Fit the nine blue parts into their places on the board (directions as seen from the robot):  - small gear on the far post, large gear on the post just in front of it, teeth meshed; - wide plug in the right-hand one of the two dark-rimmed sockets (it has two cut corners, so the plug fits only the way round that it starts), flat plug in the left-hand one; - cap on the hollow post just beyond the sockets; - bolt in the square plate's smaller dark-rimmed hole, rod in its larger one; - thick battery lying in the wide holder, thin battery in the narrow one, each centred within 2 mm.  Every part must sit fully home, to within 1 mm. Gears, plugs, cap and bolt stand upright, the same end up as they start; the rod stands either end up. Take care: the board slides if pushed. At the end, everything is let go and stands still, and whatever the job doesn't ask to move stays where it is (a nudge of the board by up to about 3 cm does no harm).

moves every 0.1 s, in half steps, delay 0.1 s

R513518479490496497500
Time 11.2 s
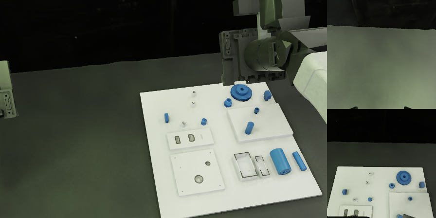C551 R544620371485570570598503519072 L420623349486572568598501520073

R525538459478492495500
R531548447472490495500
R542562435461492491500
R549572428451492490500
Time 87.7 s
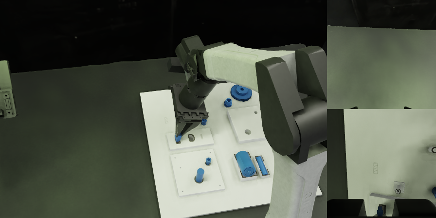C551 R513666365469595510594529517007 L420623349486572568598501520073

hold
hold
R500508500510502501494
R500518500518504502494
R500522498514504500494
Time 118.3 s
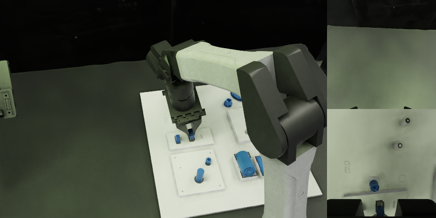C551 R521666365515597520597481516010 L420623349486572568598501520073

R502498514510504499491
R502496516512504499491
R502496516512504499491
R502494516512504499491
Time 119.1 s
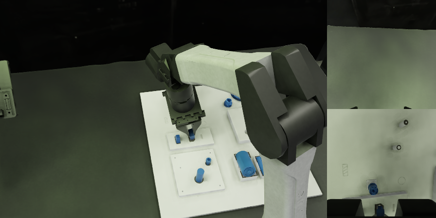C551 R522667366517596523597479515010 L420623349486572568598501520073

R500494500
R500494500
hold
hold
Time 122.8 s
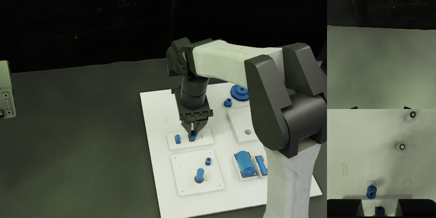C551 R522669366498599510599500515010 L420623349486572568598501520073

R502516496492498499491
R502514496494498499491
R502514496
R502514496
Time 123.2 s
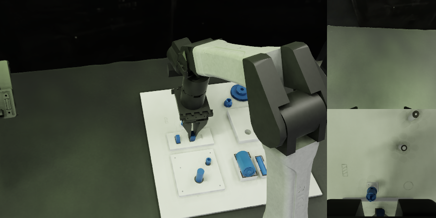C551 R522670366497600508599501516010 L420623349486572568598501520073

R502514496
R500506498498500500531
R500498500500502500531
R500488500500502500528
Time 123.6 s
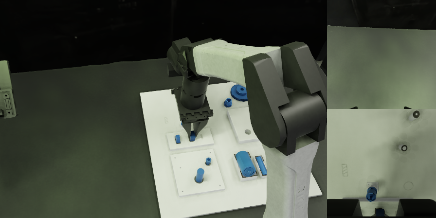C551 R522670366497600508599501516034 L420623349486572568598501520073

R500476502502502500506
R505452495498498498500
R509428489497494496500
R520424515504494499500
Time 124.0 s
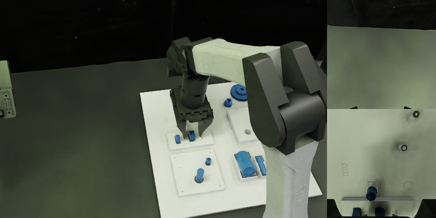C551 R522667366498600507599501517039 L420623349486572568598501520073

R532430538512498501500
R539436557518500504500
R550450565520504502500
R555464563518504502500
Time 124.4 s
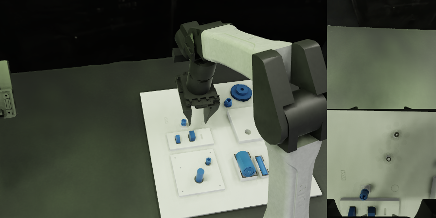C551 R527662373496599512599502516039 L420623349486572568598501520073

R559478562516506500500
R560488568518506502500
R559494578520506502500
R555502579520506502500
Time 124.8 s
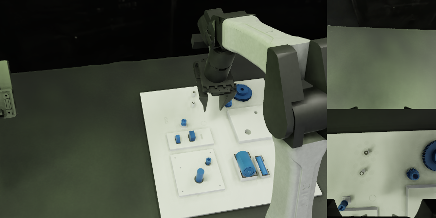C551 R537659381497598518599501511039 L420623349486572568598501520073

R554504581520506502500
R554502583520506500500
R552498581520506502500
R551498575518506502500
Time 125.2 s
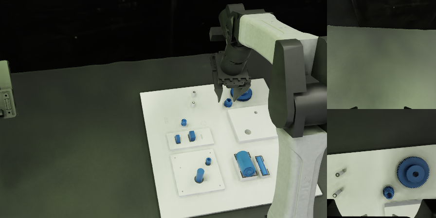C551 R548662391498597524600501505039 L420623349486572568598501520073

R544498564516504502500
R536498553514504502500
R527498546512502503500
R514496534510500503500
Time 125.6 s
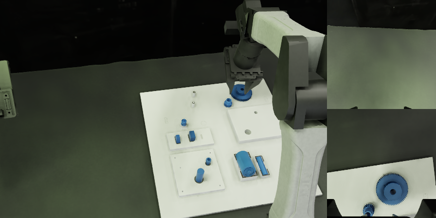C551 R556663399500596528600500501039 L420623349486572568598501520073

R510494533510500503500
R506492533508500503500
R506492535508500501500
R508492531508500501500
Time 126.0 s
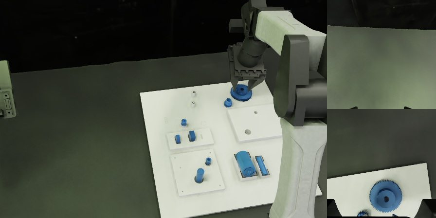C551 R559663403499595530600501500039 L420623349486572568598501520073

R509494525506500501500
R509494523506500503500
R509494525506502503500
R506494519
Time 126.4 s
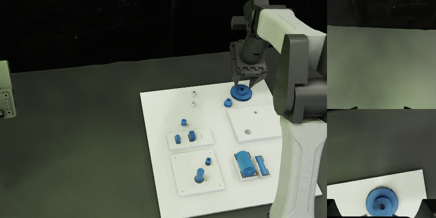C551 R561664405500595531600501499039 L420623349486572568598501520073

R500492516
R497492512
R495492509
R495494507
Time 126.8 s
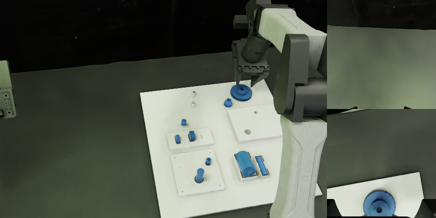C551 R562664406500595532600501498039 L420623349486572568598501520073

R495494507
R495494507
R497496506
hold
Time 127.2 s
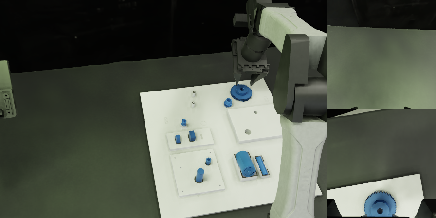C551 R561663407499594533600502498039 L420623349486572568598501520073

hold
hold
hold
hold
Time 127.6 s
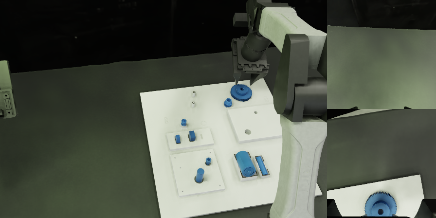C551 R561663407499594533600502498039 L420623349486572568598501520073

hold
R499508506504500499531
R501516510506500499531
R501522512506500499519
R501528504
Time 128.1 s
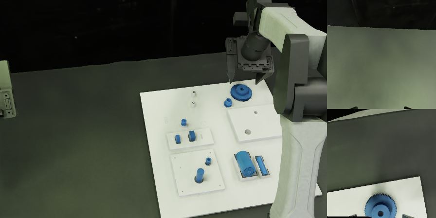C551 R561663409499593536600502499072 L420623349486572568598501520073

R501532494
R499534488496500500500
R500534486494500499500
R499530488
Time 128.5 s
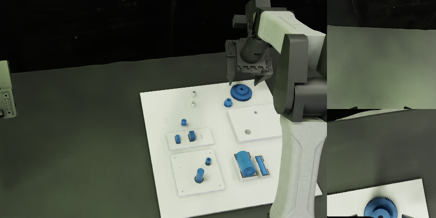C551 R561665409499593536600502499069 L420623349486572568598501520073

R499526488
R499524488
R501520490
R501518492
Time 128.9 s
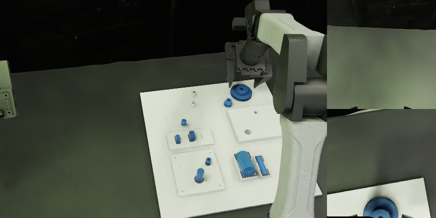C551 R561667408499594535600502499069 L420623349486572568598501520073

R499516492
R499516490
R501514492
R500508496
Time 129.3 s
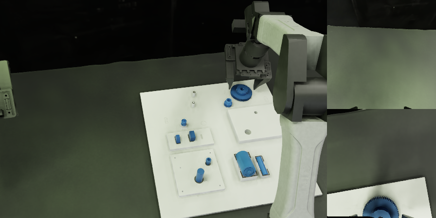C551 R561669407499594534600502498069 L420623349486572568598501520073

hold
hold
hold
hold
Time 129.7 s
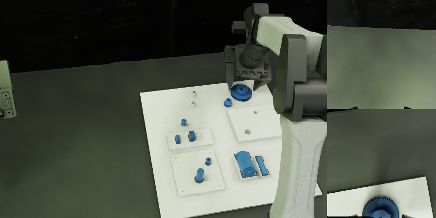C551 R561669408499594534600502498069 L420623349486572568598501520073

hold
R500500498498500500460
R500498498498500500460
R500498498498500500463
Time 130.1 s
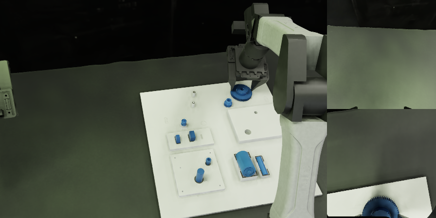C551 R561669407499594534600502498035 L420623349486572568598501520073

R500498498498500500485
R502498498498500500490
R500498498498500500490
R500498498498500500490
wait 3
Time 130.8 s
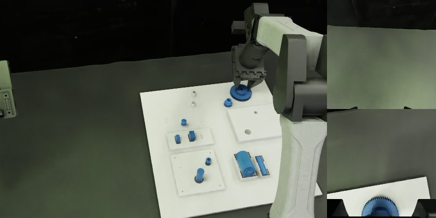C551 R561669407499594534600502499030 L420623349486572568598501520073

hold
hold
hold
hold
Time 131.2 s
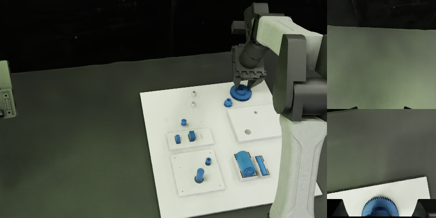C551 R561669407499594534600502499030 L420623349486572568598501520073

hold
R499482476490496501490
R500462452480494500490
R474434467486488498490
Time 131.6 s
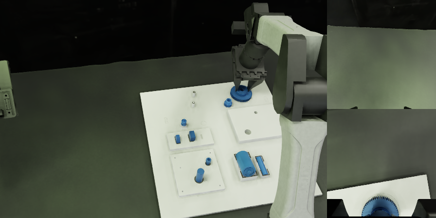C551 R561668406498595531600502499030 L420623349486572568598501520073

R449410490496482500490
R426424493500478500490
R407448483498476500490
R404478464490476499490
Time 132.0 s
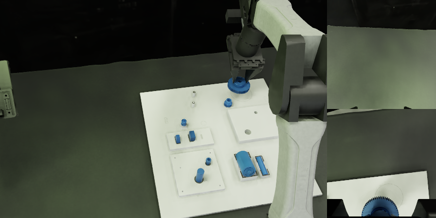C551 R555658405497596528600501506030 L420623349486572568598501520073

R408484462490478499490
R412482475496480500490
R413484485500482500490
R416496494504482500490
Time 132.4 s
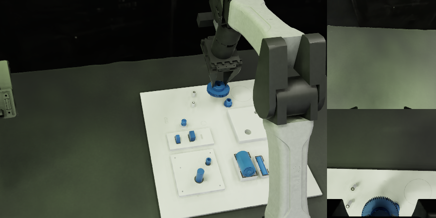C551 R538656399494597522598502521030 L420623349486572568598501520073

R421506500506484501490
R433512504506488501490
R446512511508492503490
R462506517510496503490
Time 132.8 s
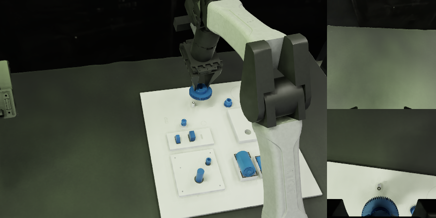C551 R527658397492598519595502530030 L420623349486572568598501520073

R476508517510498503490
R482510516508500503490
R484514512508500503490
R485518508506500503490
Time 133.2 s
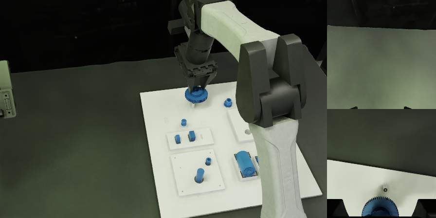C551 R526659396492598519595502531030 L420623349486572568598501520073

R485522506504500502490
R486526502
R486528500502500500490
R488526501
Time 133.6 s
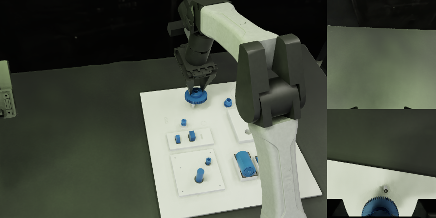C551 R526661396492598518595502532030 L420623349486572568598501520073

R487518504
R487514506
R489512509506502503490
R489512509506502503490
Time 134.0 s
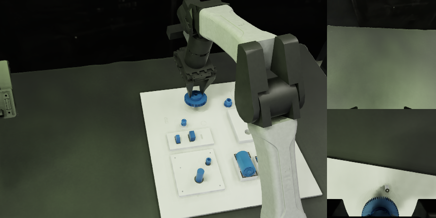C551 R526662395492598517595502532030 L420623349486572568598501520073

R489508509
R491502507
R495500507
hold
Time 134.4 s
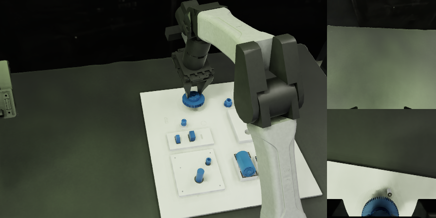C551 R524664396492598519595502532030 L420623349486572568598501520073

hold
hold
R502498498
R502498496
R502498498
R502498498
R502496498
R502496498
R502496498
R502496498
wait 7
R500508496496498498490
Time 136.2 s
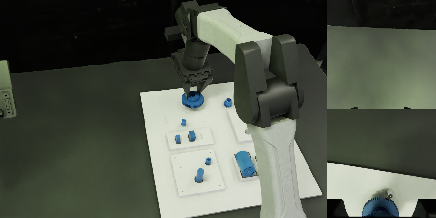C551 R524664396492598519595502531030 L420623349486572568598501520073

R503520494492496497490
R503524494491496495490
R503528492491498495490
R503524494490498497490
R502516498494498497490
R505514489490498497490
R509514479489498495490
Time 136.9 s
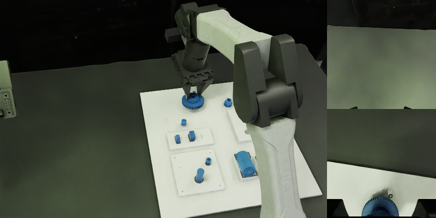C551 R524665396492598518595502531030 L420623349486572568598501520073

R512516469485498494490
R513518463483498494490
R513520463485498494490
R515524460485498494490
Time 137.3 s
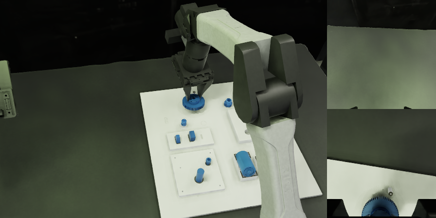C551 R524665395493598517595502531030 L420623349486572568598501520073

R513524463492498497490
R509516473502498500490
R506504481510498503490
R503500490514498504490
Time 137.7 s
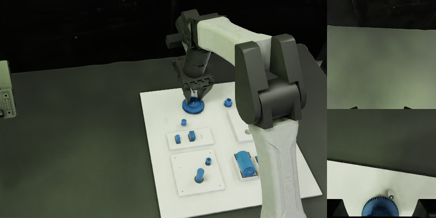C551 R525669394491597521595502531030 L420623349486572568598501520073

R503500492510498503490
R503504490508498501490
R503508492506498501490
R503512492
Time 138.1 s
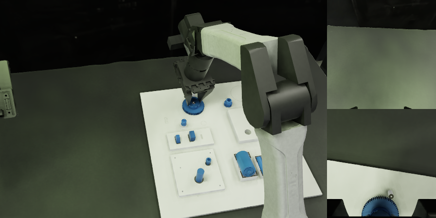C551 R525669394489595528595502531030 L420623349486572568598501520073

R503518490
R503520490
R503520490
R503520490494498497490
